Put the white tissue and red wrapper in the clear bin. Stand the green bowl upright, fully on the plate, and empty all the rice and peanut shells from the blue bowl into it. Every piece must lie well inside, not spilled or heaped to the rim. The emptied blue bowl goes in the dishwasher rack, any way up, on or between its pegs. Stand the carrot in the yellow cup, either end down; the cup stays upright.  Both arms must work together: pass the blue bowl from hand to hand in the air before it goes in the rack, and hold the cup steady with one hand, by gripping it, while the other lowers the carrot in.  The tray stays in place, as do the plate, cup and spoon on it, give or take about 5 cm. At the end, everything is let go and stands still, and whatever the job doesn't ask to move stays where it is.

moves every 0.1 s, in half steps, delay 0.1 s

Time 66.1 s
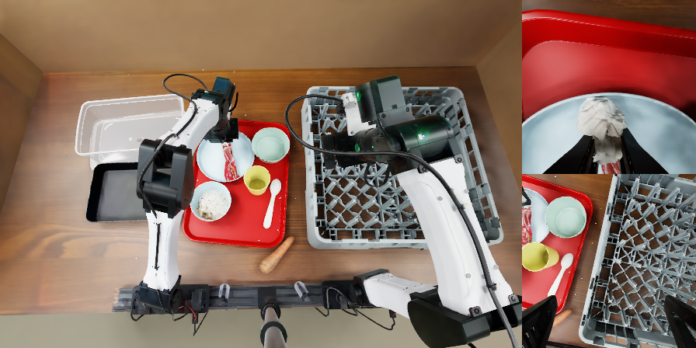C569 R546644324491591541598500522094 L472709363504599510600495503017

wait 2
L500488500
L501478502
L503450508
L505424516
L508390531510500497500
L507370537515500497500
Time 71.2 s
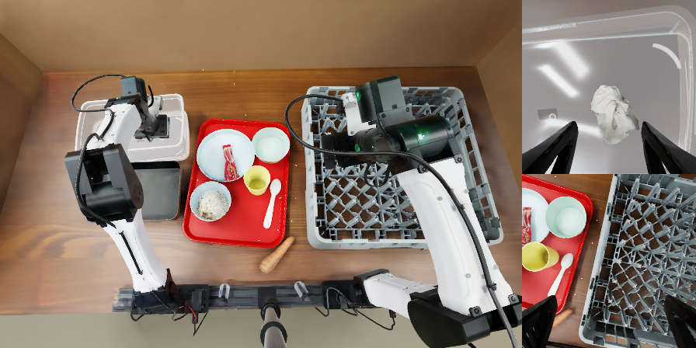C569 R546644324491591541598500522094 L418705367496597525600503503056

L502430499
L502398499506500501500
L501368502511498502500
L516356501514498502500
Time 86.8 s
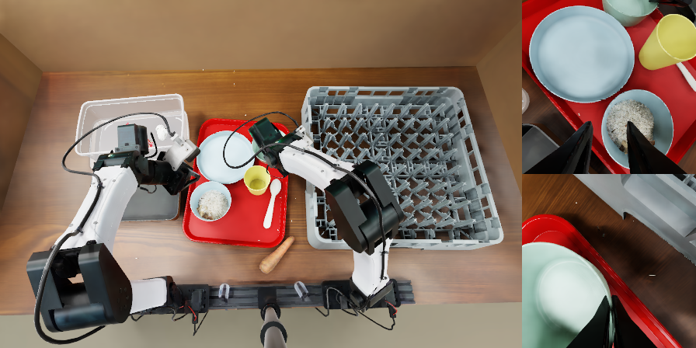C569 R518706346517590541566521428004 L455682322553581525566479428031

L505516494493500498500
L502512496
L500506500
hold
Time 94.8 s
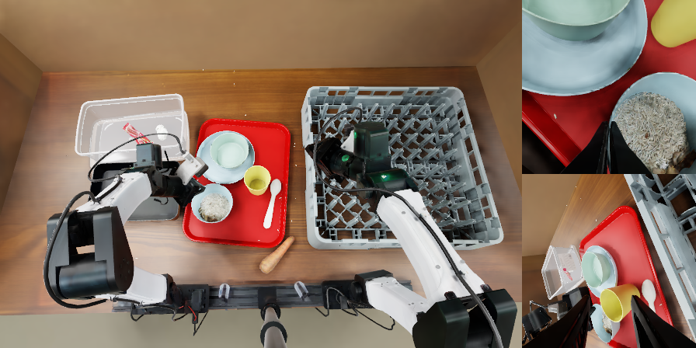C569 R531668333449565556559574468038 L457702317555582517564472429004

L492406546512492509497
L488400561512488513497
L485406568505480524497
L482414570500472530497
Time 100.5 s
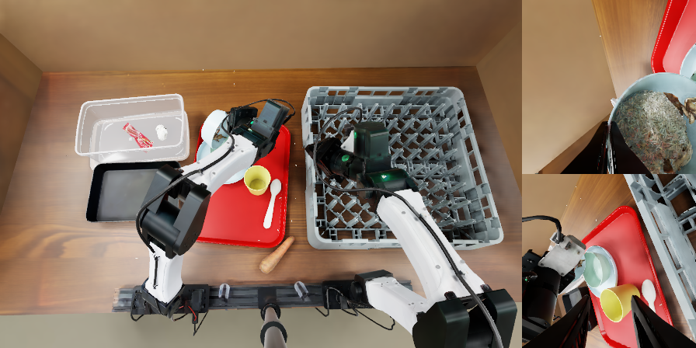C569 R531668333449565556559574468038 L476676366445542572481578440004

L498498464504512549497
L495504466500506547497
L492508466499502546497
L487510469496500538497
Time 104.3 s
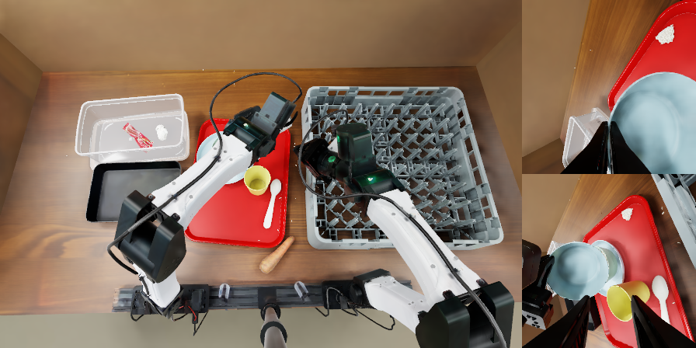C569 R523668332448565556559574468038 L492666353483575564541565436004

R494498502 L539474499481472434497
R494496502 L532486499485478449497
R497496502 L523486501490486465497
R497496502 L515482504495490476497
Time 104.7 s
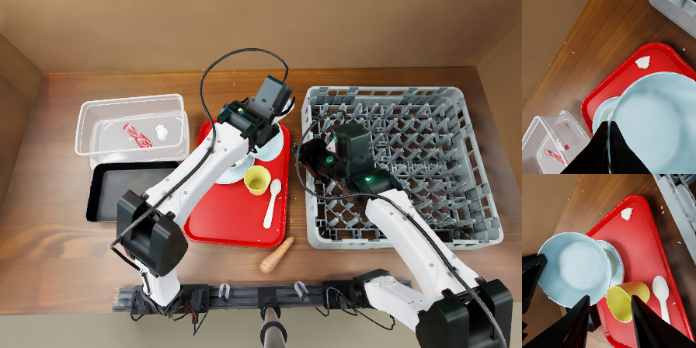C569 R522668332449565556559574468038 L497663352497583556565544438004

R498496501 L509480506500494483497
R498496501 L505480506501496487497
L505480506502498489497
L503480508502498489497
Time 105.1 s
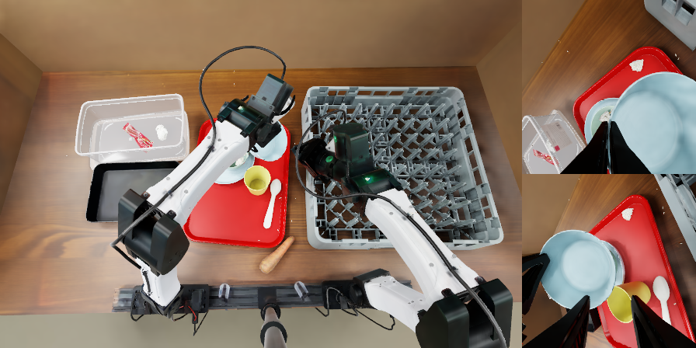C569 R522668332449565556559574468038 L498663352500584554569540439004

L502482506501498492497
L502486503501498494497
L501490502
L500496500
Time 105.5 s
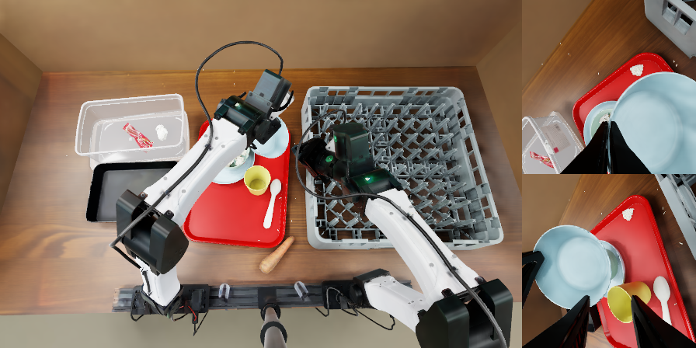C569 R522668333449565556559574468038 L498661353502584555571537441004

hold
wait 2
R492508509
R484518519
R473538530500502503500
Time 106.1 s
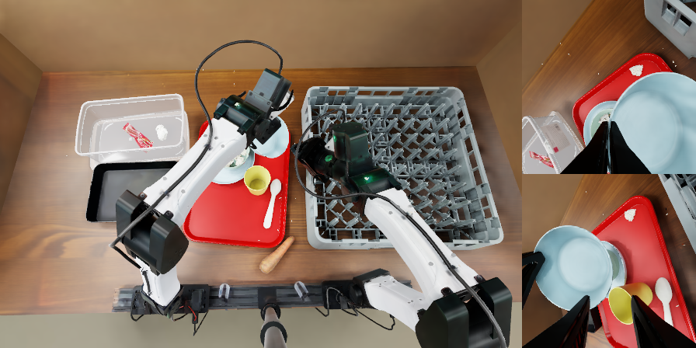C569 R521668334448564556559575470038 L498661353502584555571537441004

R467552539
R471556531
R478556524492504499500
R486536518
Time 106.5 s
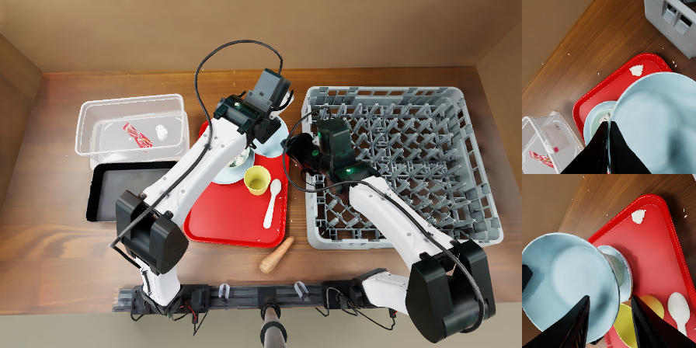C569 R515675340447563557558576471038 L498661353502584555571537441004

R491522514
R497512510500502500496
R499506506
R501506502
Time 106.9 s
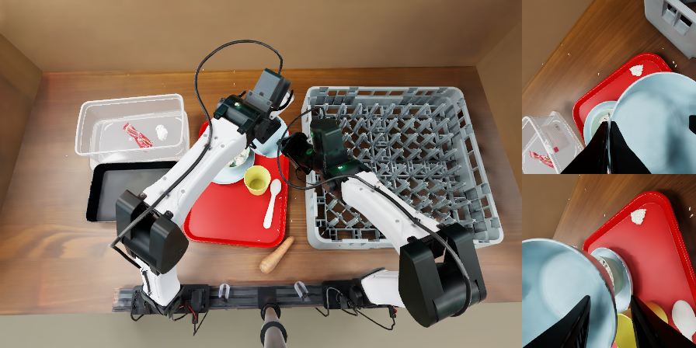C569 R513678342447563557558576470035 L498661353502584555571537441004

R503508498
R503508498
R503508498
R503508498496502498480
R502508499497502500480
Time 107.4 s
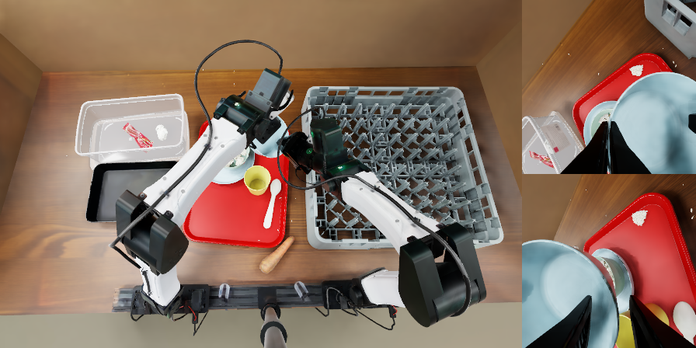C569 R513678343447562557558576470029 L498661353502584555571537441004

R502506499497502500491
R502504499
hold
hold
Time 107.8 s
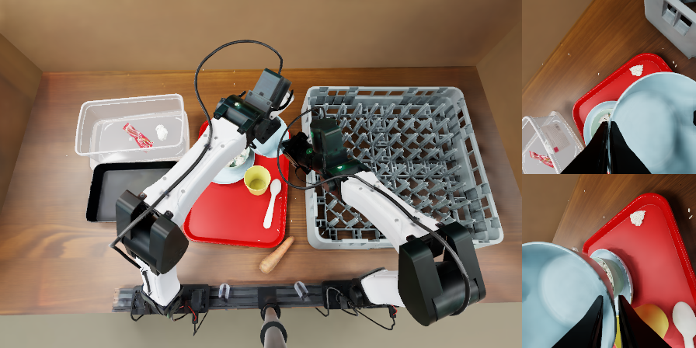C569 R513678343448563557557576469015 L498661353502584555571537441004

R500502497499500498492
R500502497499500498492
hold
hold
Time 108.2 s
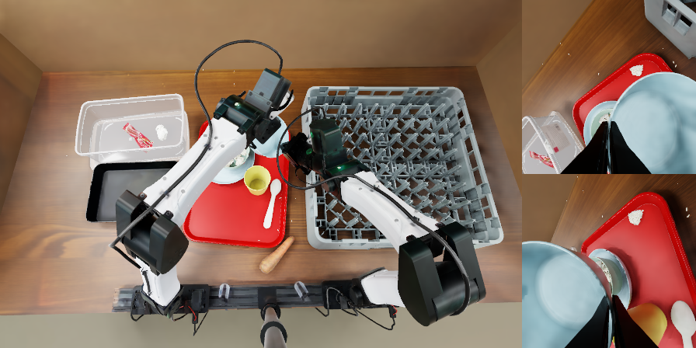C569 R513679343448564557558575469005 L498661353502584555571537441004

hold
hold
R500498500500498500494
R500498500500498500494
hold
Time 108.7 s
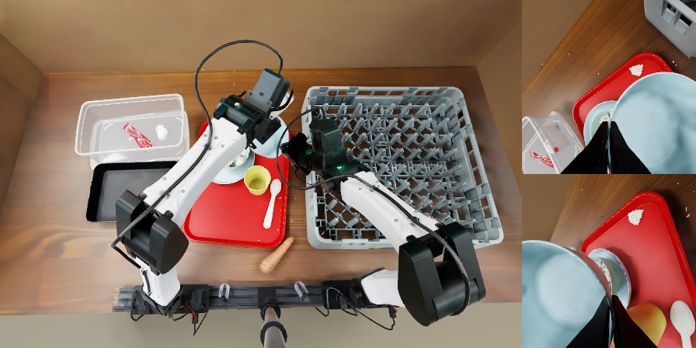C569 R513679342448564557559575469004 L498661353502584554571537440004

R500496503
R500496503
R500496503
R500496503
R500496503
R500496503
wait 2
L502500499502500499514
L502500499502500499511
L500502497500500500507
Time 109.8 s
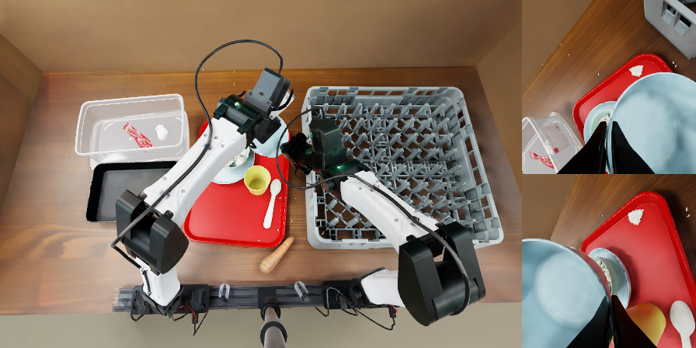C569 R513679343448564557558575468004 L499661354502584555571537440011

L499504496
R502504499 L499504496
R502504499 L499504496
R500504497 L499504496498500501520
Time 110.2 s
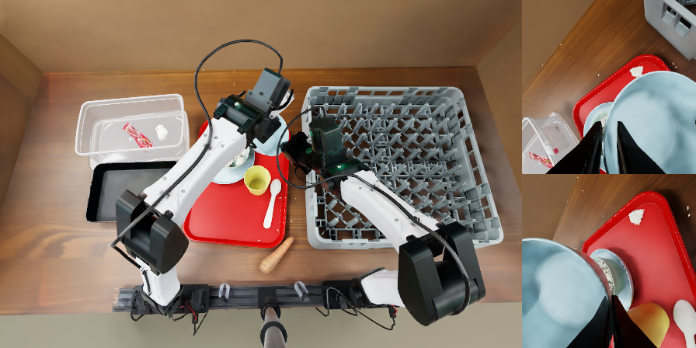C569 R513678343448564557557576467004 L499661354503583555571537441015

R500504497 L499504496498500501520
R500504497 L498504497498500501510
R500504497 L498504497
R500504497 L498504497
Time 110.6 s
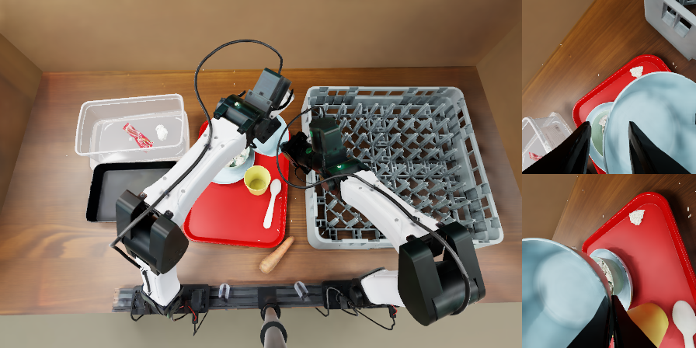C569 R513678343448564557558575468004 L499661354503583555572537441034

R500504497 L499502496
R500504497 L500496493
R500504497 L497488490
R500504497 L497470480
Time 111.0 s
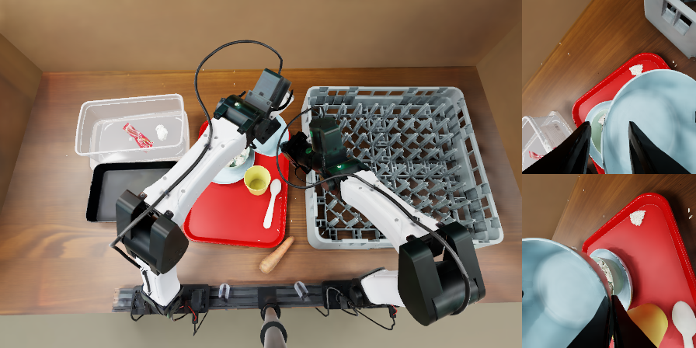C569 R513678343448564557558575469004 L498661353502584554571537440034

R500504497 L498452474
R503494498 L500430473506500495500
R505484496499500498496 L501410474512500493500
R524472495501494487497 L497408490514500492500
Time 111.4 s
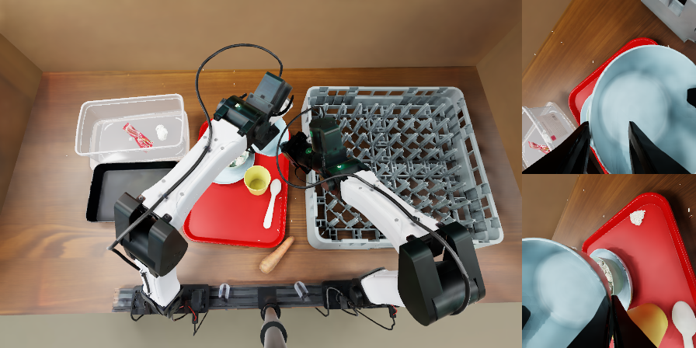C569 R513679342448564556558575468004 L497661348499587549570535438034

R540452498506488478497 L494414502516500491500
R576434509516474464496 L490436517512498493500
R599422514523462453497 L487452522511498495500
R624436510523444446496 L491474532508494491500
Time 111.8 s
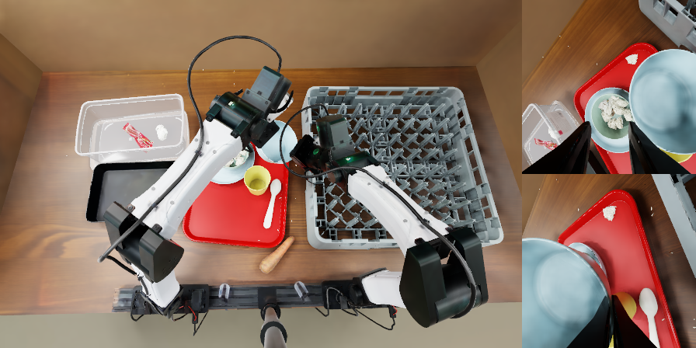C569 R523680338456577546571561466004 L496654346501586551571536439034

R635450505522430442497 L494500536505492489500
R644462503518418447497 L512534541500484483500
R644476503513408451496 L525574541492476479500
R646488502508402460497 L534616540484470475506
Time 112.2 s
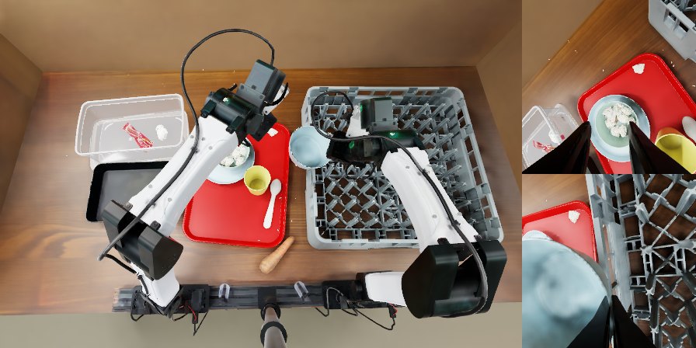C569 R548675336467588533591539489004 L496653352503584555576534444034

R646492499506398471496 L534640537479464471506
R630492504509404481497 L534646532477462469506
R611496505512412489496 L535642531479460468500
R572504507512432493496 L531628529480462470500
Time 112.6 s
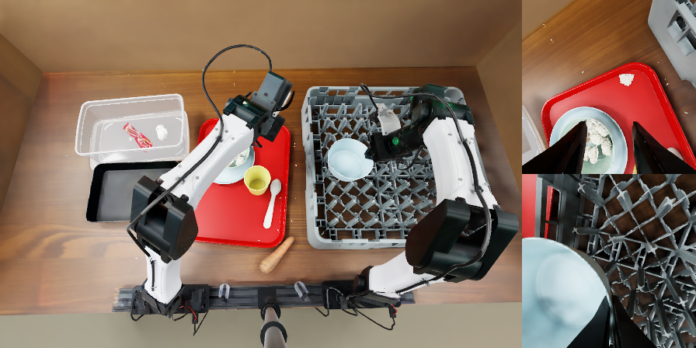C569 R572677334468594514592528527004 L503673358506587549588518456041

R545514507510450497496 L528618524480464473500
R520518503509470498497 L519590519485472479500
R510520503504482499496 L513566515488478484500
R504516499503492500497 L507534512495486489500
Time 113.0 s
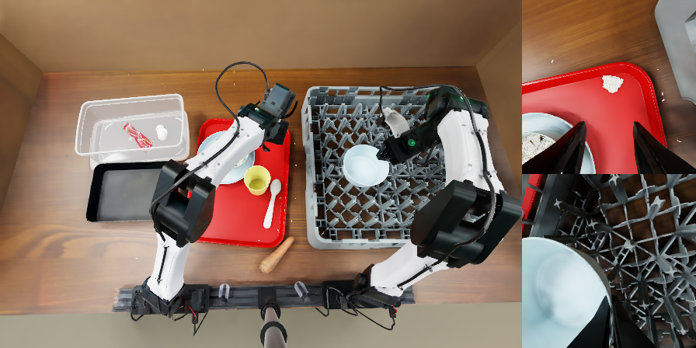C569 R580680334467594510584524549004 L508690361510590543595504470042

R500522493 L504518512497492492500
R500520490 L501510512499496496500
R500512490495500504496 L498510511
R500508490495502504514 L498510511
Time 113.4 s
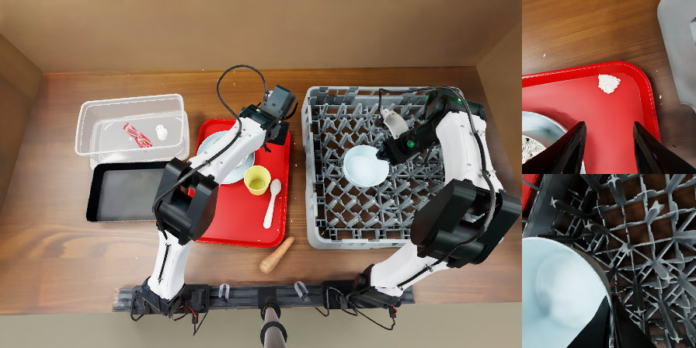C569 R580681335467594511582523552004 L508692361511590542596501474042

R500508490495502504511 L498510511
R500508490495502504507 L497510510
R498508491495502504500 L500506507
R500508493 L503496508
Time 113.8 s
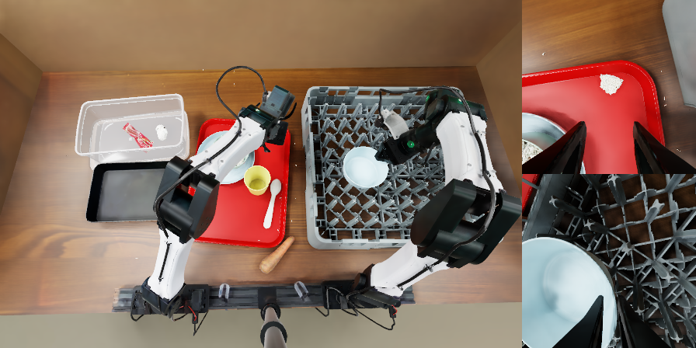C569 R580681335467594511582523552014 L508694362510590541597501475042

R498506494 L504492505
R499504496497500502519 L504492505
R499500498498500501519 L502494503
R500500500500500500509 L502494503
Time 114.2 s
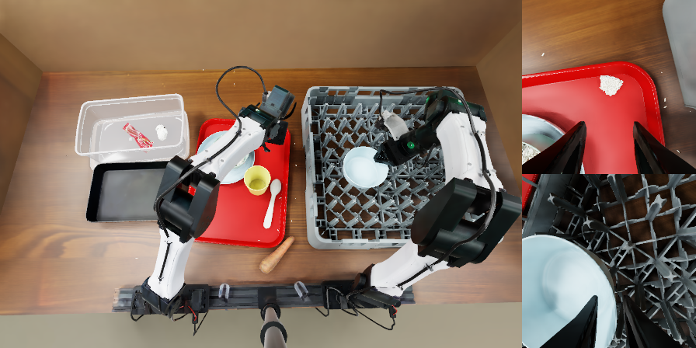C569 R580682334466594510582524552028 L508694362510590542597500475042

L501496502
hold
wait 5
L504514509
L507530520
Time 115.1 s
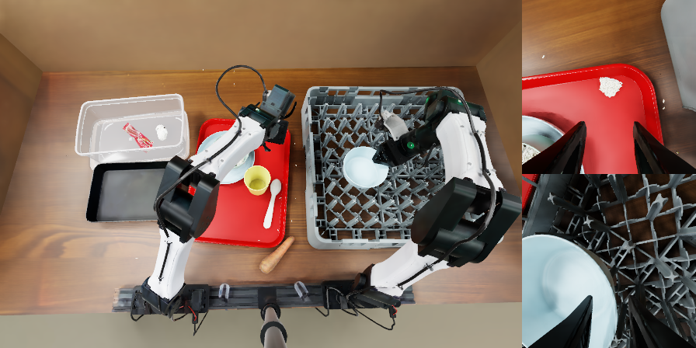C569 R580682334466594509582524552033 L508693363511590542597500475042

L511558532497498500505
L508582538496498501505
L506580535
L505568526
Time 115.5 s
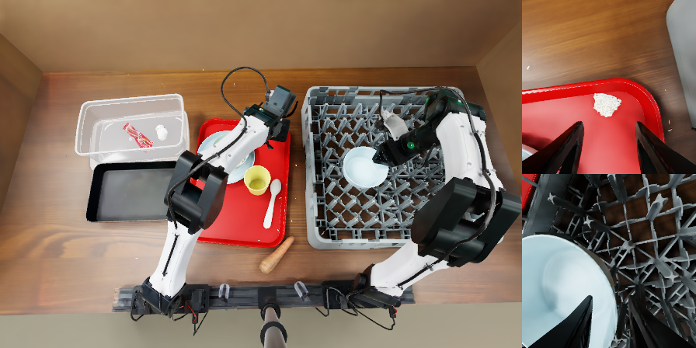C569 R580682334466594509582524552033 L510702368511590543597500475046

L504542519
L505526516
L503514510
L499510506
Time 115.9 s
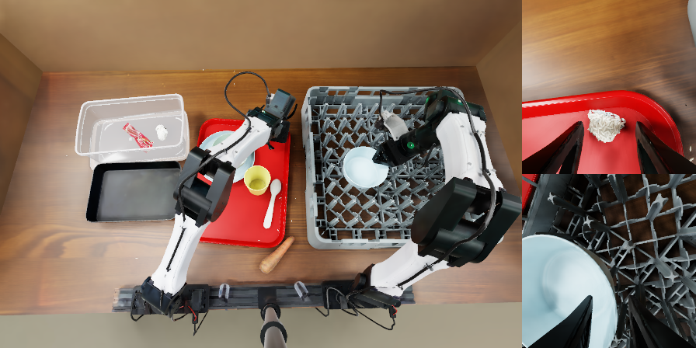C569 R580682334466594509582524552033 L511710372511590542597499476046

L498506501
L498506501
L498506501
L497506500
L497506500
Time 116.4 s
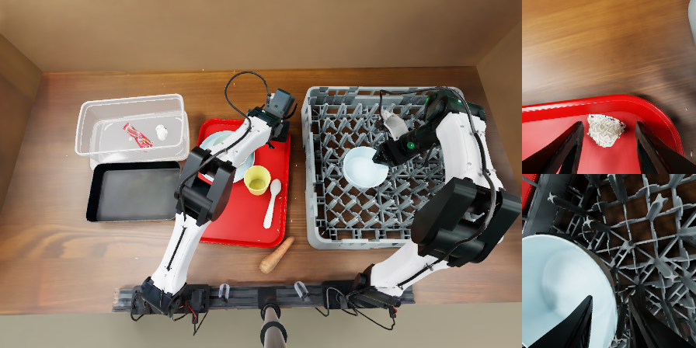C569 R580682334466594509582524552033 L511710372511590542597499476046

L499504498
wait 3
L499504498
L499506498
L499508498
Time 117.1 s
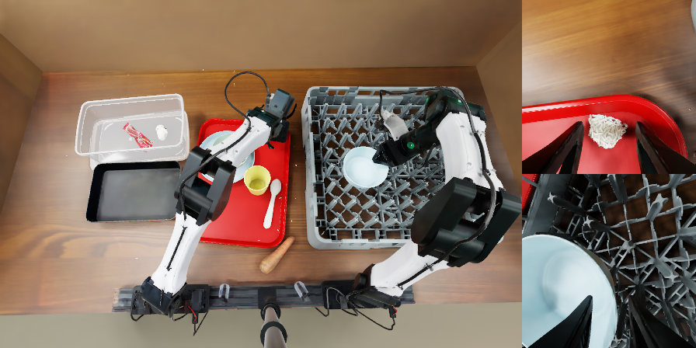C569 R580682334466594509582524552033 L511710372511590542597499476046

L498510497
L496512495
L495514494
L494516492
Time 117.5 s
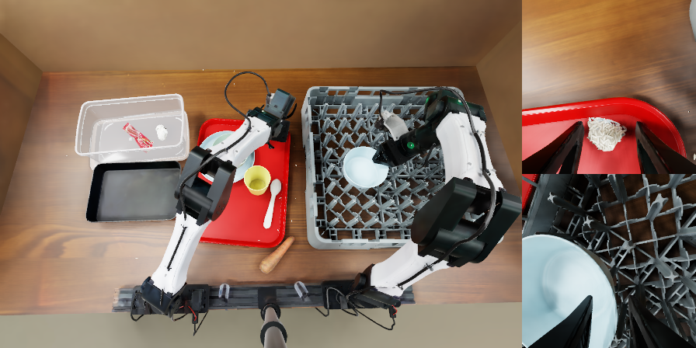C569 R580682334466594509582524552033 L511710373512590543597499476046

L493518490
L491522487
L492524486495500504500
L491526484495500504500
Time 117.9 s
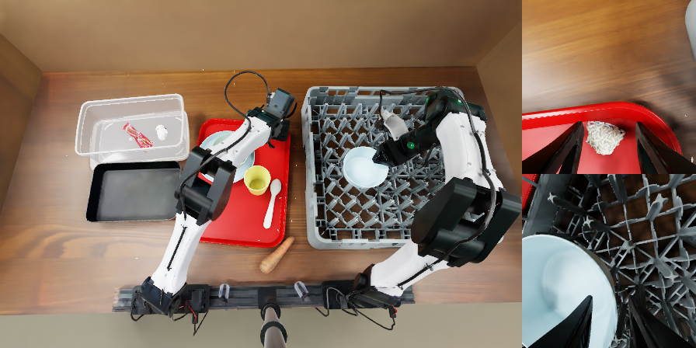C569 R580682334466594509582524552033 L512710374512589544597499475046

L491528484494500505500
L490530483494500505500
L490528483494500505500
L491526484495500504500
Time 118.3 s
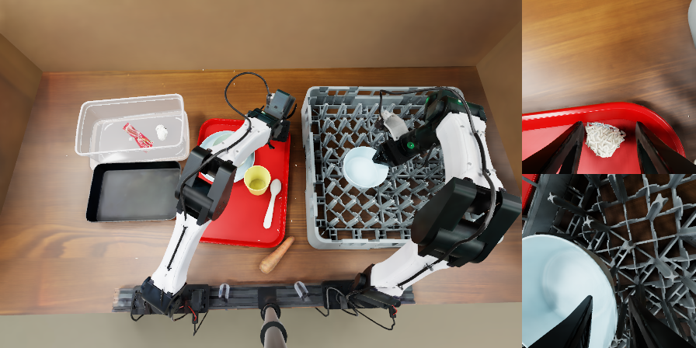C569 R580682334466594509582524552033 L512711374512589544597499475046

L491528484495500504500
L490526483494500505500
L489528481492500503500
L489526481492500503500
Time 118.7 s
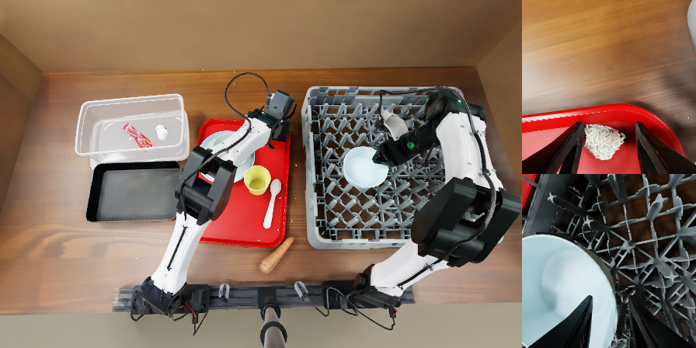C569 R580682334466594509582524552033 L512711374513588545597498475046

L489528481492500503500
L500500500500500500500
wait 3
L500502500497500502500
L499502498494498505500
L500502500494498505495
L501502502497500502495
L501502502498500501495
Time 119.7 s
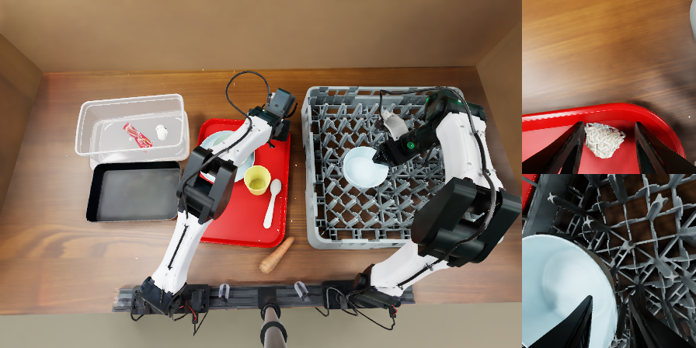C569 R580682334466594509582524552033 L512711374512590542597499475043

L500502500498500501495
L500502500498500501495
L500502500500500500495
L500502500500498500495
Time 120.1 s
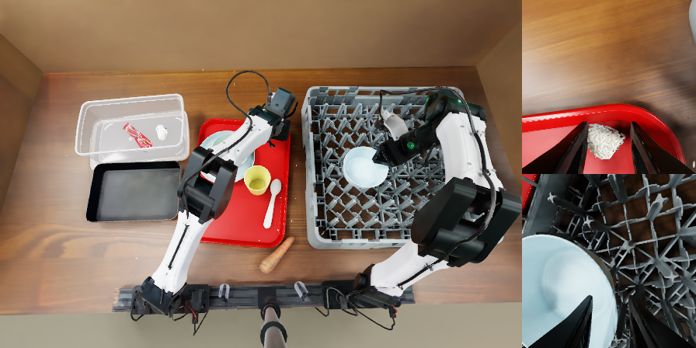C569 R580682334466594509582524552033 L512711374512590542597499475037

L500502500500498500495
L500502500500498500495
L500502500500498500495
L498502501500498500495
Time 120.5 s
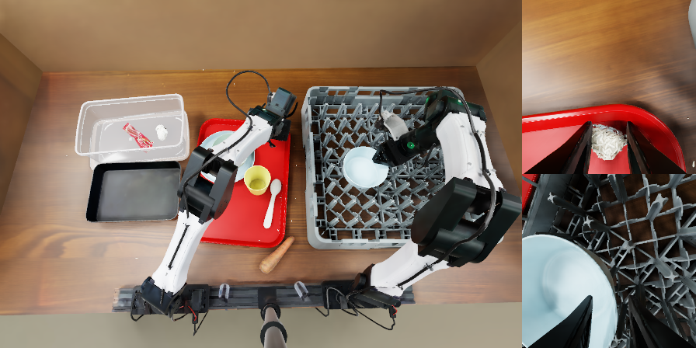C569 R580682334466594509582524552033 L512711374512590542597499475030

L499502498500500500495
L499502498500500500495
L499502498500500500495
L499502498500500500509
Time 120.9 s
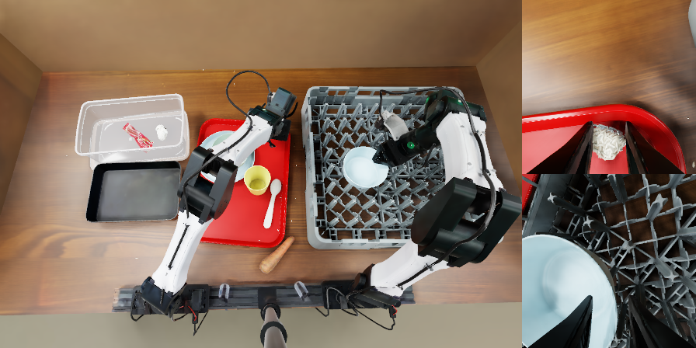C569 R580682334466594510582524552033 L512711374512590542597499475029

hold
hold
hold
hold
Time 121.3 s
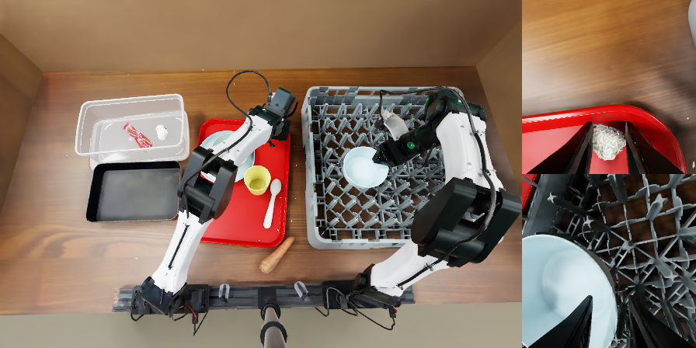C569 R580682334466594510582524552033 L512711374512590542597499475029

hold
L498502497
hold
L498502497
L498502497
L498502497
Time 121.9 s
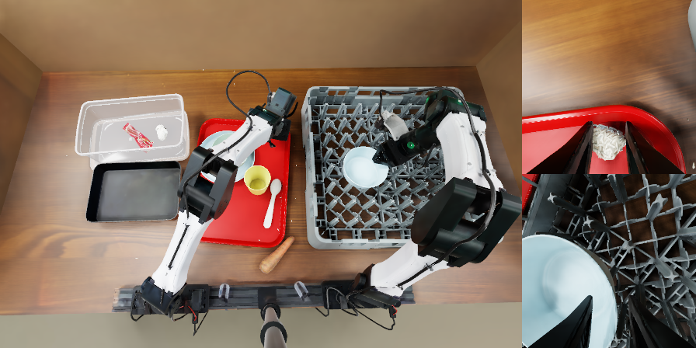C569 R580682334466594510582524552033 L512711374512590542597499475029

L498502497
L498502497
L498500497
L498496494
L496488491
L494478485
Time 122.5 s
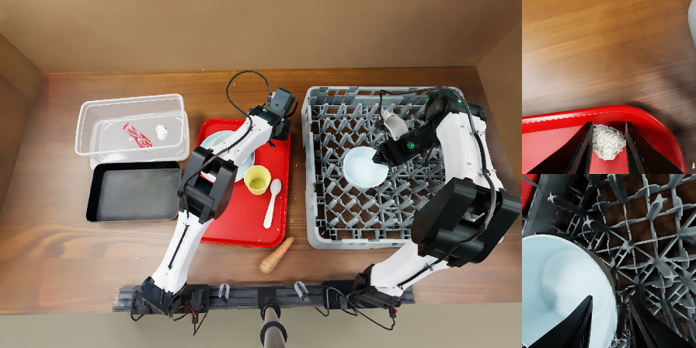C569 R580682334466594510582524552033 L512711374512590542597499475029

L491460474
L491444467
L488420459
L486396458
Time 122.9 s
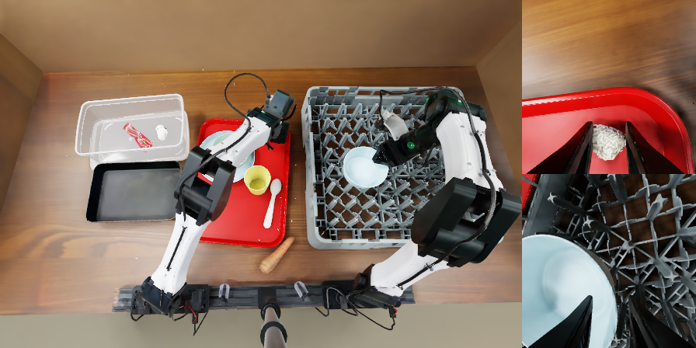C569 R580682334466594510582524552033 L510711370510591539597500475029

L480376455508500497500
L475366456512500493500
L463374450512500493500
L456392443509500496500
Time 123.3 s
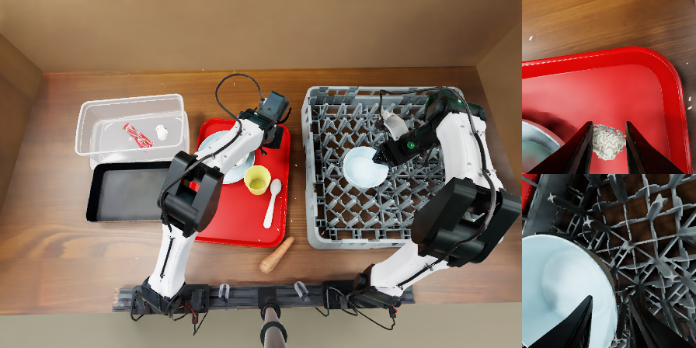C569 R580682334466594510582524552033 L504702360509593537597501476029

L455412449509500496500
L454424457508500497500
L463434473508500497500
L474440485509502496500
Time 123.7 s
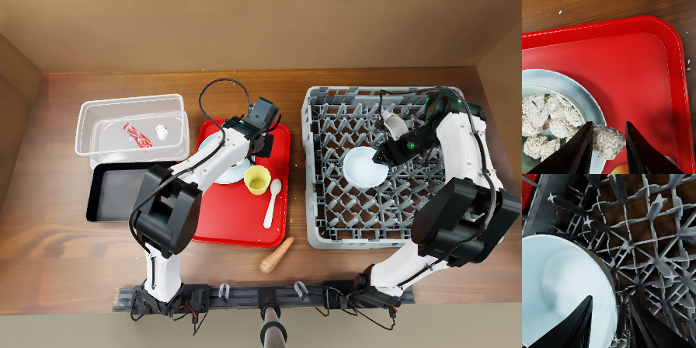C569 R580682334466594510582524552033 L497694350508593536597501477029

L487446492509504496500
L496452498509504496500
L501452504509502496500
L502452506511502495500
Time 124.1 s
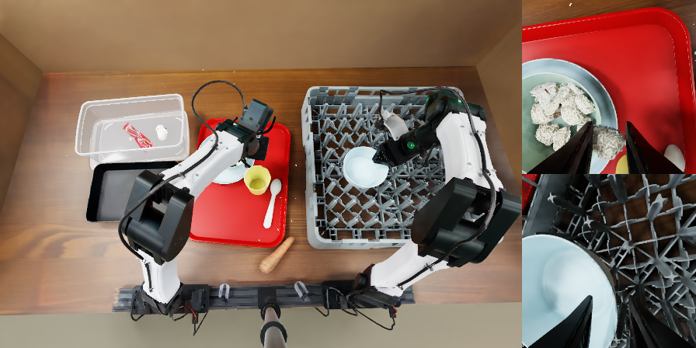C569 R580682334466594510582524552033 L494693348507593536597501477029

L503450508511502495500
L502450506511502495500
L503456508509502496500
L502472506505502496500
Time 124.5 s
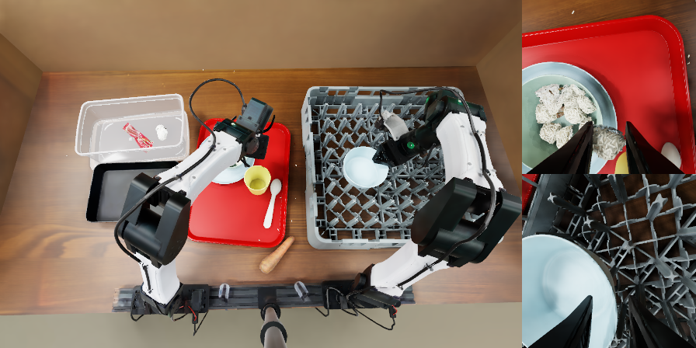C569 R580682334466594510582524552033 L494689348509592539597501476029

L502490503
L502496503
L502496503
L504496502
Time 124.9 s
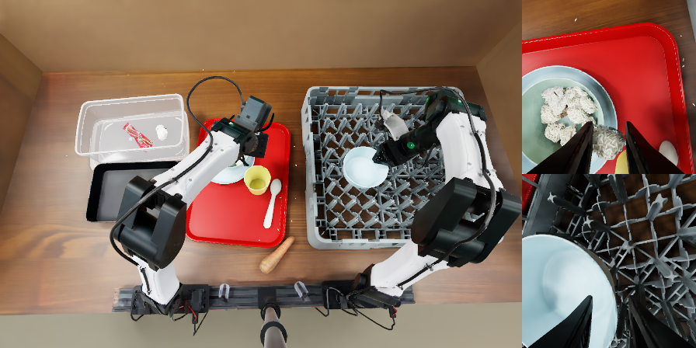C569 R580682334466594510582524552033 L494688349509591540597501476029

L505494504
L504494505
L504494505
L502498503
hold
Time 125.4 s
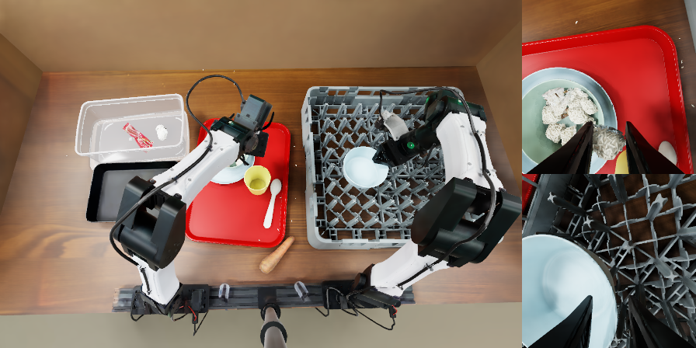C569 R580682334466594510582524552033 L494687349510591540597500476029

hold
L493502498
L485502493498500501500
L465504483494502502500
L448506474491504502500
L430508459488504504500
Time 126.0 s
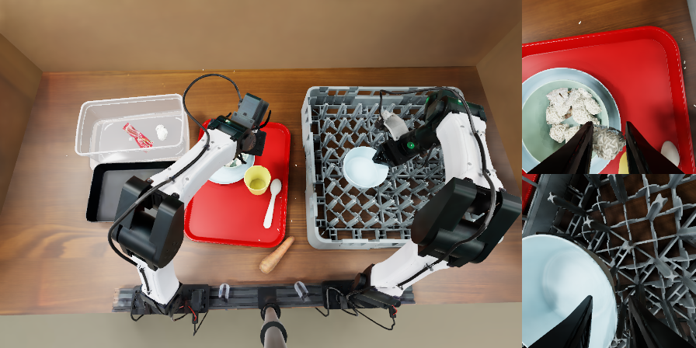C569 R580682334466594510582524552033 L491686349510591540597500476029

L423516452484506505500
L429520451484508505500
L436522453485510503500
L454520457488510504500
